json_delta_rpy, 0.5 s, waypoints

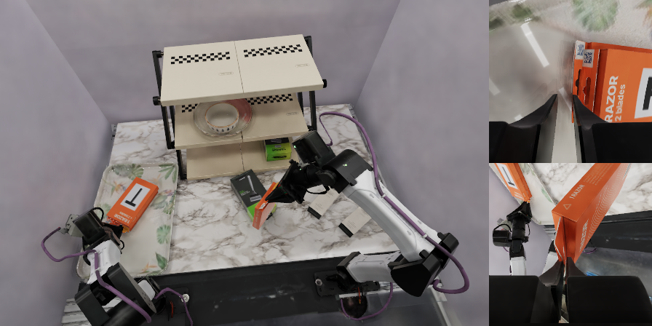R 197 -75 269, 23 56 -80, -51 -63 -59, 2. L 236 461 39, 52 43 -73, 84 -41 36, 17. Camera -140 20 962, 55 -4 -83, -10 -99 -2

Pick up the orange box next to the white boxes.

{"right": {"position": {"x": 55.4, "y": 30.5, "z": 34.0}, "rotation": {"roll": 3.8, "pitch": -3.0, "yaw": -15.0}, "grip": 0.00}, "left": {"position": {"x": 11.0, "y": 8.9, "z": 70.0}, "rotation": {"roll": 1.3, "pitch": -5.8, "yaw": -2.3}, "grip": 0.22}}
